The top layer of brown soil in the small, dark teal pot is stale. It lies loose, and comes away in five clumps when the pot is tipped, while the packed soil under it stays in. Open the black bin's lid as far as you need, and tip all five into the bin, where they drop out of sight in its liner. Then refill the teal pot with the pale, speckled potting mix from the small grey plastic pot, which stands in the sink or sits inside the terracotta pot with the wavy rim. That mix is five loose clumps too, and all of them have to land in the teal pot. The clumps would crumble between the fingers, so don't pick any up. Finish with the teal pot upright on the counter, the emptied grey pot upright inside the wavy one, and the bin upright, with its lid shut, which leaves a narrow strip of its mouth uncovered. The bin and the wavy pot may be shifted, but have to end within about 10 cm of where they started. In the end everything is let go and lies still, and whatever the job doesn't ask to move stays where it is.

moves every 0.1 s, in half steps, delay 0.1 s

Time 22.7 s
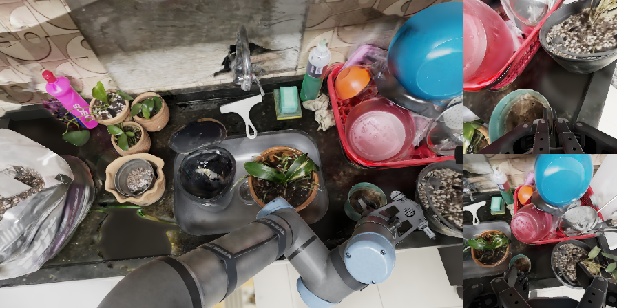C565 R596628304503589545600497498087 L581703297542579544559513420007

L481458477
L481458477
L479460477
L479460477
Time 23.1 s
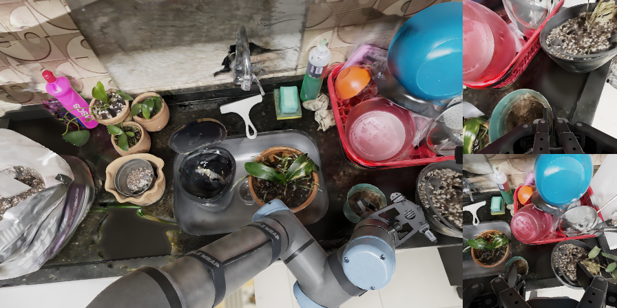C565 R596628304503589545600497498087 L579698295542579544559513420007

L479460477
L479460477
L484468482
L490478486
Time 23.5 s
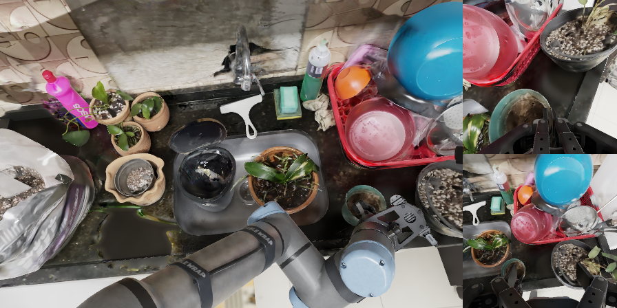C565 R596628304503589545600497498087 L576694292542579544559513420007

L493486491
L497492495
L498494498
L498496498
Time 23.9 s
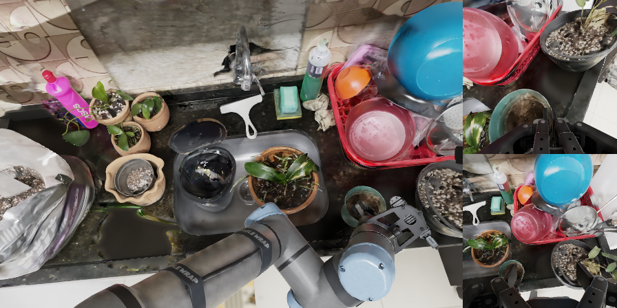C565 R596628304503589545600497498087 L576692292542579544559513420007

L500496498
hold
hold
hold
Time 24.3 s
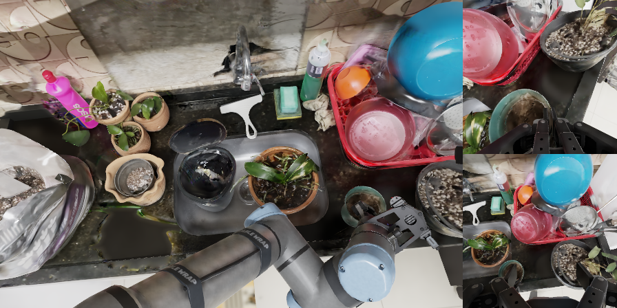C565 R596628304503589545600497498087 L576692291543579544559513420007

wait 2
L497500504502502500493
L490504511503502505493
L479508521504506513493
L463514533507508521493
L445518549508512531493
L426520562508514540493
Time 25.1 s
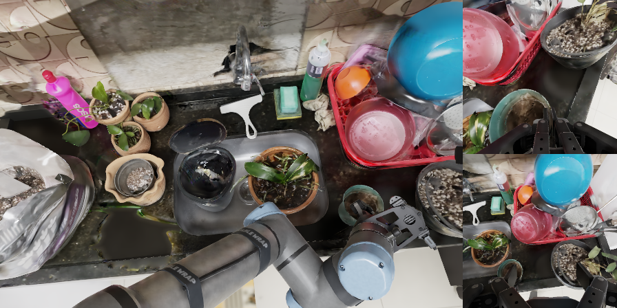C565 R596628304503589545600497498087 L573693293539581545556518419007

L409522572509518548493
L392524579508524556493
L375524583507528564493
L360524587502534569493
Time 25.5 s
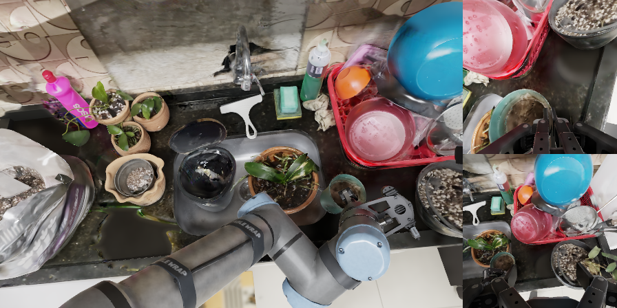C565 R596628304503589545600497498087 L562696302525586545544531416007

L344520585499538575493
L333518583493542580493
L319512577488546583493
L310506572482548584493
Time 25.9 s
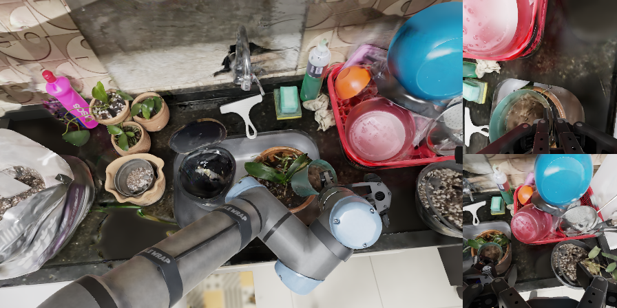C565 R596628304503589545600497498087 L543699311504591542518541410007

L303500563474552585493
L298492554468554582493
L296486543460556581493
L295478533452556578493
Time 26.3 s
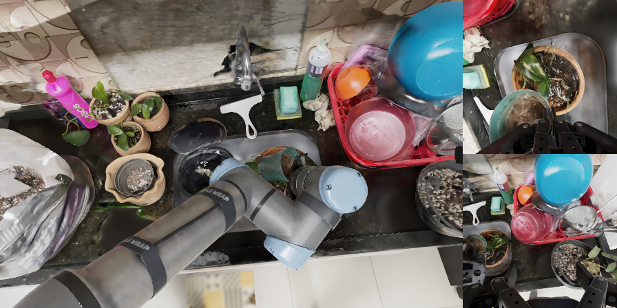C565 R596628304503589545600497498087 L520699319480592534484531406007

L298472526447556573493
L304464516444556569493
L311460509440554564493
L320454502437552558493
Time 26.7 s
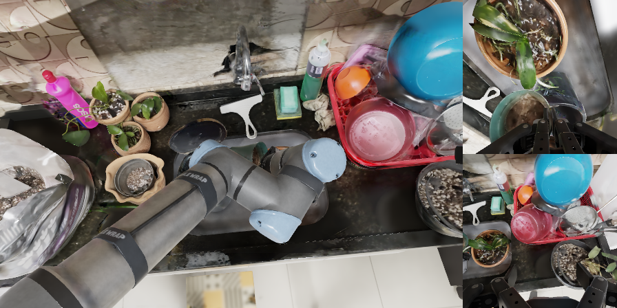C565 R596628304503589545600497498087 L496696321458588522457502410007

L331452498436550551493
L343452494437546546493
L358452490440542540493
L374454488443536534493
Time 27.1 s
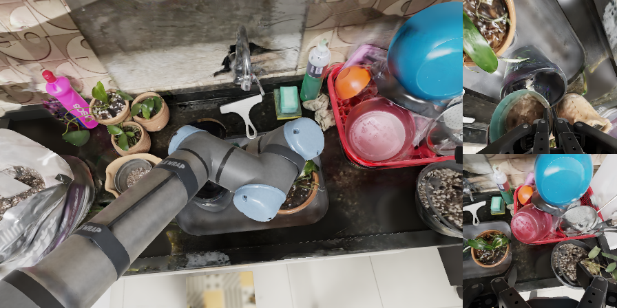C565 R596628304503589545600497498087 L476690321443581509443468424007

L393458489447530529493
L411462489454526522493
L428468492463520517493
L448476495474514512493
